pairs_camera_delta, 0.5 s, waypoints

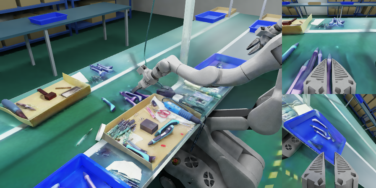R 788 -314 1626, -36 45 82, 6 -86 50, 40. L -45 -23 1515, -53 39 76, 64 -41 65, 18. Camera 792, 0 -85 -53

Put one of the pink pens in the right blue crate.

R: rotation rx=+0.0 ry=-0.1 rz=+0.0 grip=+1 | L: position x=+10 y=-34 z=-26 grip=-18
